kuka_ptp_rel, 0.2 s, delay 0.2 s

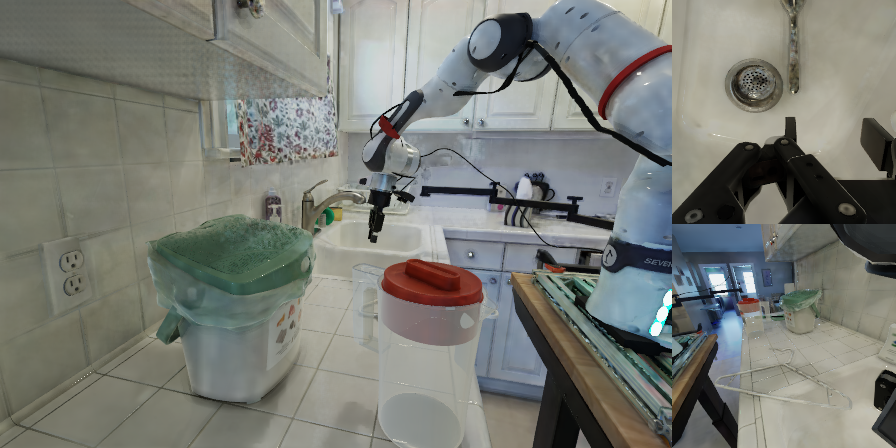R joints -47 47 4 -93 13 140 -71, 514 -461 74, 13 11 -99, -28 96 7, 53. Camera 390 622 370, 22 -95 -22, -97 -23 1

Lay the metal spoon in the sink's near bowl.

PTP_REL {A1 0.01, A2 0.22, A3 0.00, A4 0.22, A5 -0.01, A6 0.01, A7 0.00}
